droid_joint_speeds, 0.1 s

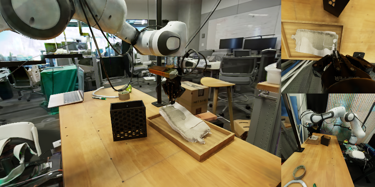R joints 6 42 9 -71 -3 112 4, 726 161 91, -2 4 -100, -16 99 4, 9. Camera 334 -379 356, 37 87 -31, 91 -41 -5

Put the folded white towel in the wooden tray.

[0.03, 0.05, -0.02, -0.13, -0.01, 0.23, 0.05, 0.99]
